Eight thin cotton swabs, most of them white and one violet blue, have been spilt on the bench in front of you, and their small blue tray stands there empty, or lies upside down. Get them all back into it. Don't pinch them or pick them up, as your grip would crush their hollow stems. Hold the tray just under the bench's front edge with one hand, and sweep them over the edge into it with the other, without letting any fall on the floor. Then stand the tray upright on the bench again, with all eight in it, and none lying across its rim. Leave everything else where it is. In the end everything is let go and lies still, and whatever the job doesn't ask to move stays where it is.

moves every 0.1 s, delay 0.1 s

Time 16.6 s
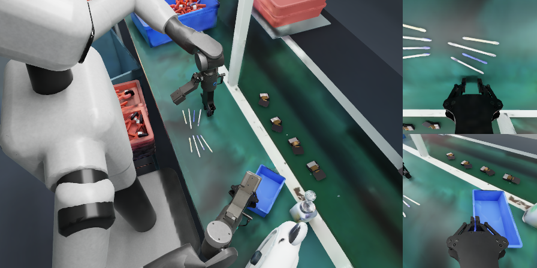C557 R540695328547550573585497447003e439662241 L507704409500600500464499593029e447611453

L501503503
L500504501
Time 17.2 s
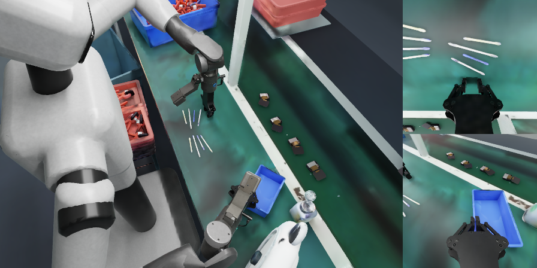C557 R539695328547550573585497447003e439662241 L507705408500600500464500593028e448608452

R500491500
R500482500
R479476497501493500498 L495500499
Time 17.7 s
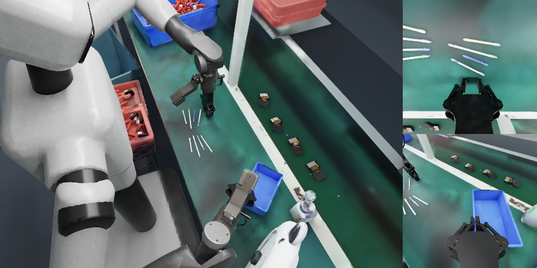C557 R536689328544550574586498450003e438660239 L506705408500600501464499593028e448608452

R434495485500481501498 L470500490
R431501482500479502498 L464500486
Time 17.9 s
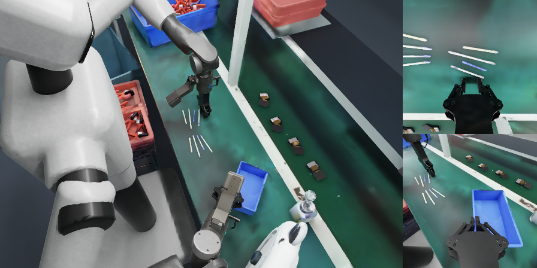C557 R521686325532550581593499464003e431651233 L501705407500600501463499593028e447605453

R431500482500478501498 L463501486
R433501481500476501498 L463501486
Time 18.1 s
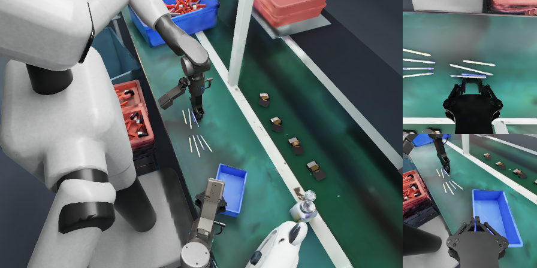C557 R507686321519549585598500479003e425644229 L494705404500600501463499593028e444605455

R432500481500474501498 L463500486
R434501480499474500498 L463501486e489495505
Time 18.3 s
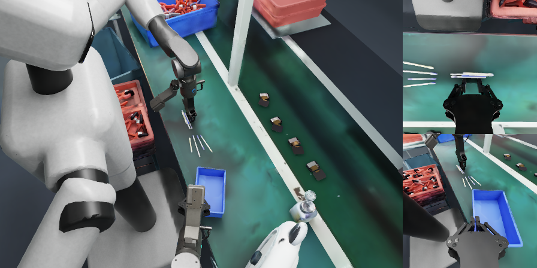C557 R493686318503549587600500497003e421637227 L488705401500600501463499593028e441604456

R433501480499473500498 L464501486e490494504
R442514492500477500498e517470481 L473500489
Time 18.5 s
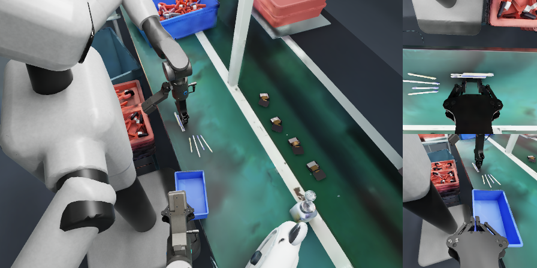C557 R482686315490550586599500511003e420632225 L483705399500600501463499593028e439604457

R452529504500483500498e530480480 L480501492
R464546517500490502498 L490501497
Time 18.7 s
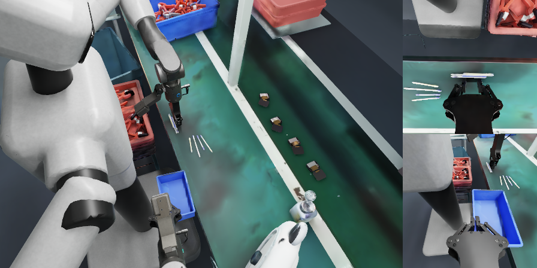C557 R469690313475550583595498530003e423627221 L476705397500600501464499593028e438603457

R478555527501497502498 L495501499e501491499
R486558533 L498502500e504490498
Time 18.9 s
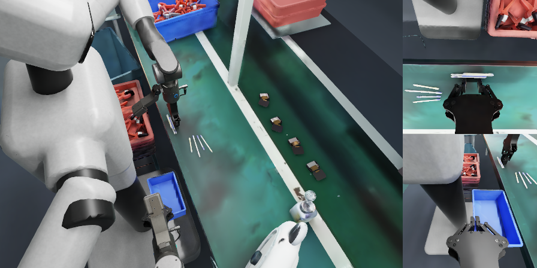C557 R463701317470551581594499535003e429629220 L475705396500600501464499593028e438603457

R486557534 L498503500
R494536549 L498503500
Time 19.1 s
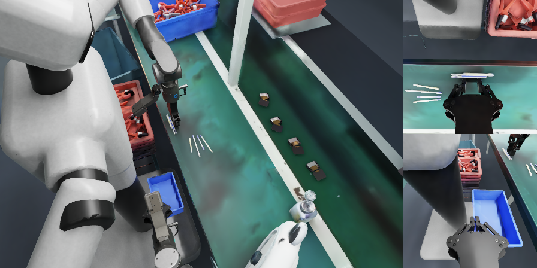C557 R460713323470551581594499535003e431638223 L475705396500600501464499593028e439601457

R502516563 L498503500
R506499572 L498503500
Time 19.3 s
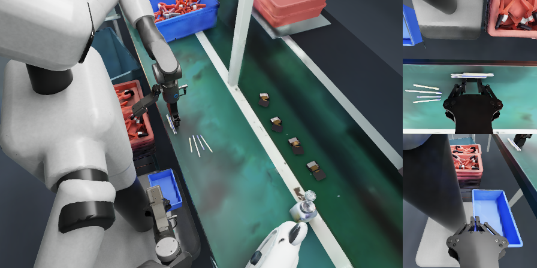C557 R459721332470551580594501535003e432647229 L475705396500600501464499593027e439601457

R502495572 L498503500
R491493571 L498503500e502495499
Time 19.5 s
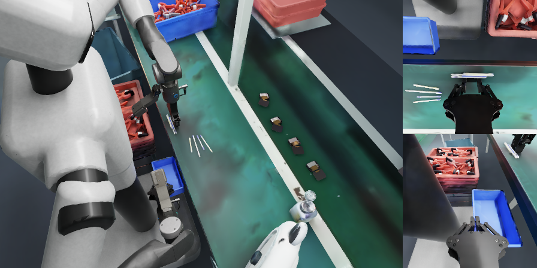C557 R460721346470551581594500535003e433657237 L475705396500600501464499593027e439601457

R481494569e505530540 L498503500e503494498
R475495565e504525539 L498503500
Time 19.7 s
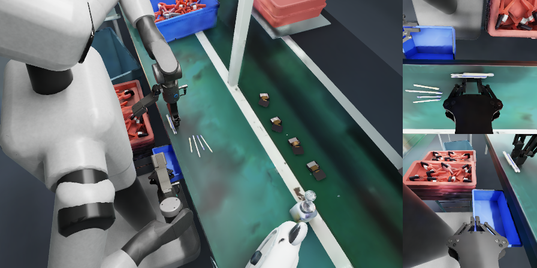C557 R458721360470551581594500535003e434664245 L475705396500600501464499593027e439600457

R475496562 L498503500
R481496545 L498503500
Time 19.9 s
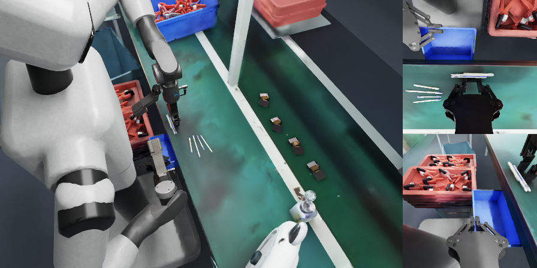C557 R453720373470551581594500535003e434668252 L475705396500600501464499593027e440599456

R487496530 L498503500
R495499513 L498503500
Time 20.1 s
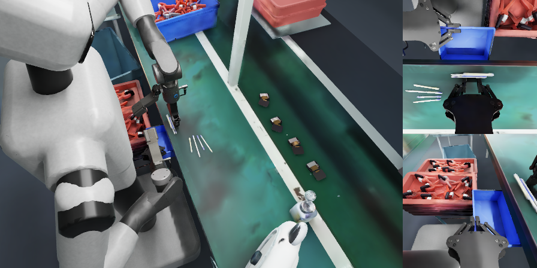C557 R450720381470550581594500535003e434671258 L475705396500600501464499593027e440599456

R498498505 L498503500
L498503500
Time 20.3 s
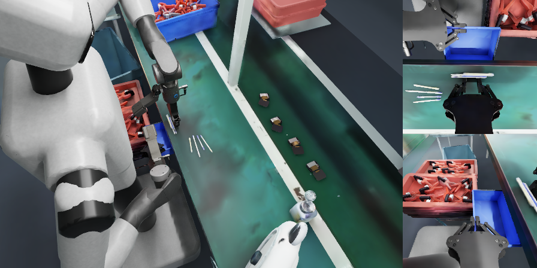C557 R449720383470550581594500535003e434672260 L475705396500600501464499593027e440599456

L498503500
L498503500
L498503500
L498503500
L498503500
R500500502 L498501500
R500500504 L498498500
R500500504 L494498499
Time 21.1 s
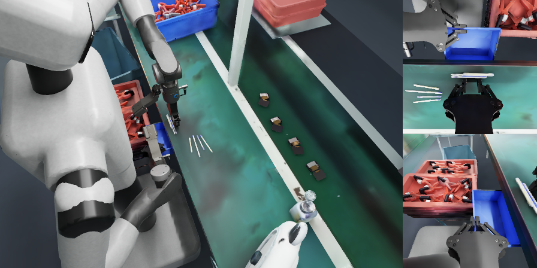C557 R449719384469550581594500535003e434672260 L475705396500600501464499593027e440599456

L492499497
L486499494
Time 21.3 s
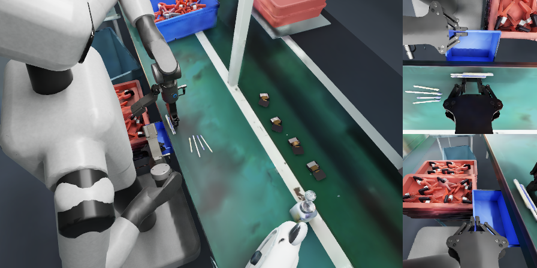C557 R449719384469549581593500536003e434672261 L473705396499600501464499593028e439599457

L481499492
L482500492
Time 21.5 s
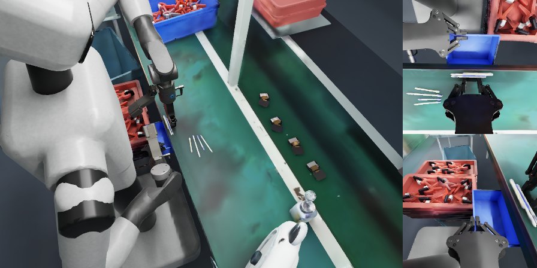C557 R449719384469549581593500536003e434672261 L472705395500600501464499593028e439599457

L487500494499501500500
L500493495
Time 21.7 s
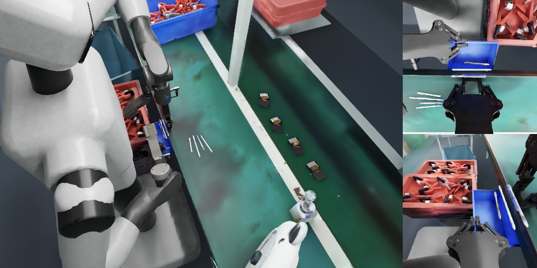C557 R449719384469550581593500536003e434672261 L468705394499600501464499593028e438600457

L510486494
R503500492 L536483487
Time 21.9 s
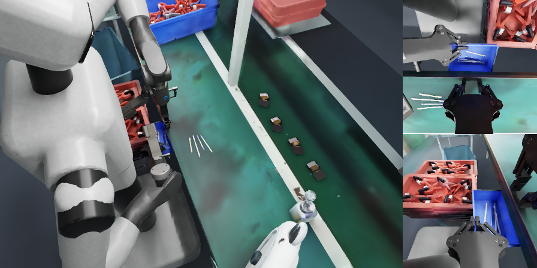C557 R449719384469550581593500536003e434672261 L466704393499600500464499593028e438600457

R506500484 L554483481
R514500466 L567489476
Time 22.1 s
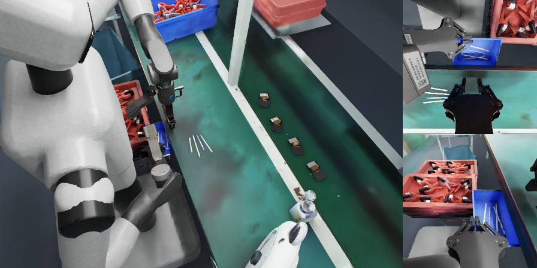C557 R450719383469550581593500536003e434671259 L474700390498600500464499593028e444598454

R519500453 L570496474
R522501446 L565504475e545499462
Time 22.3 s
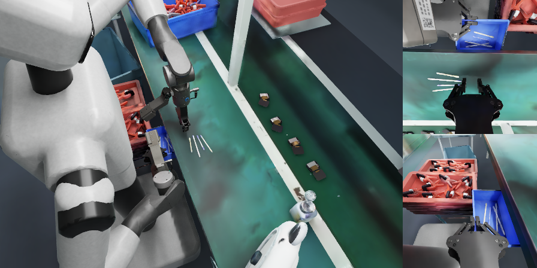C557 R452719376469549581593500536003e435669254 L487698385499600500464499593028e453597448

R521501445 L561509476e540501461
R516501459 L541514485
